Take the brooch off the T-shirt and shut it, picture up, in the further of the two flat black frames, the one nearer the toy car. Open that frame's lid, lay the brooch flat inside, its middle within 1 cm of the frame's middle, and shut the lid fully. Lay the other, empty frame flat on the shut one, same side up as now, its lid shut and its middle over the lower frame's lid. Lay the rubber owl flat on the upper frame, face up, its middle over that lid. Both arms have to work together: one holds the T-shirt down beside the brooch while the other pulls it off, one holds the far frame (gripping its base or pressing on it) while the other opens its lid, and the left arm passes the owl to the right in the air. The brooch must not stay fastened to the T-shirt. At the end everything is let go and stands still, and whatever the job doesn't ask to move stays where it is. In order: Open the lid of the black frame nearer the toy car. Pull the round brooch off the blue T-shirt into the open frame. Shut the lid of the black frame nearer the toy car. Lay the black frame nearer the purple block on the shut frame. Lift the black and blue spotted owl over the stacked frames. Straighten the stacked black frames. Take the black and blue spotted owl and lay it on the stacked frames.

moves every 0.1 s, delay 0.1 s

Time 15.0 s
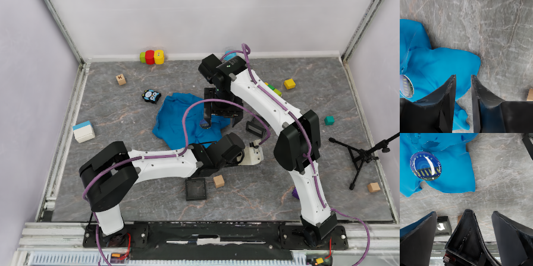C560 R510706381493598521600507501070 L516722366538575554516552416015

R474515532514485495500 L479461511508519514487
R483513528511489495500 L490462513508515507500
R490508522508493497500 L505462513508509497500
R493504517506495498500 L516461514508505490500
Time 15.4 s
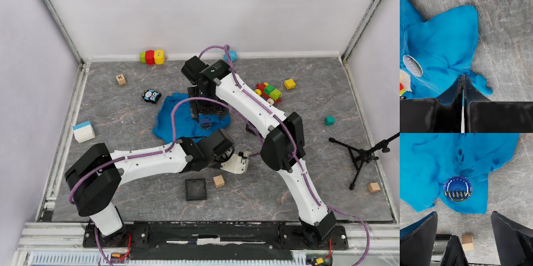C560 R502709387492595531599503515068 L504721365525585546484551416000

R495505513504496498500 L522460515509501486500
R496506511503497498500 L525460516509499483500
R496508510503497498500 L526459517509498482500
R497509508502497498500 L527459517509497482500
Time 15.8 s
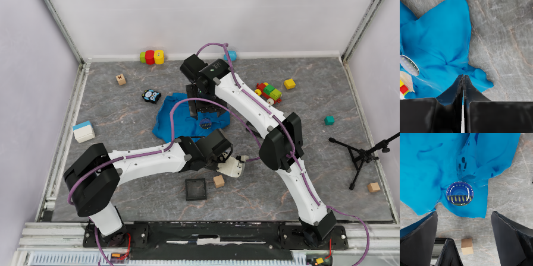C560 R501708389491594534599503517068 L502721365523587544477549416000

R497508507502498498500 L525461517509497483500
R497505506 L521471514508497485500
R497501505 L515485510505497490500
R498497503 L509496506503498494500
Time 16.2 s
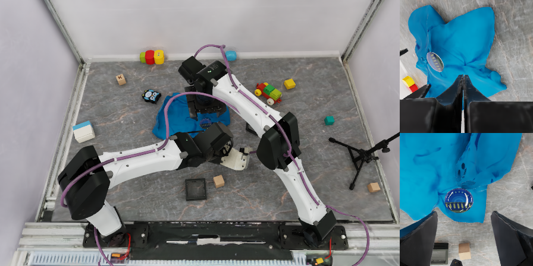C560 R501711390493594534598500519068 L507711368533580550484556419000

R499496502 L506500504502499497500
R500498501 L504502503
L501504501
L499505500
